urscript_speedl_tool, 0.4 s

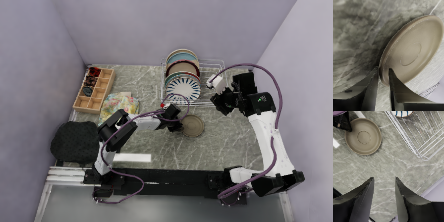R 244 690 402, -34 78 52, 62 -22 75, 35. L 95 967 407, 46 83 32, 79 -55 28, 18. Camera 985, 1 88 47, 100 -2 0

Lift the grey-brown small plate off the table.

speedl(in_tool([0.000, -0.001, 0.000, -0.01, 0.00, -0.01]), a=5) # right
rq_move(148) # right
speedl(in_tool([-0.006, -0.025, 0.013, 0.07, -0.02, 0.00]), a=5) # left
rq_move(203) # left
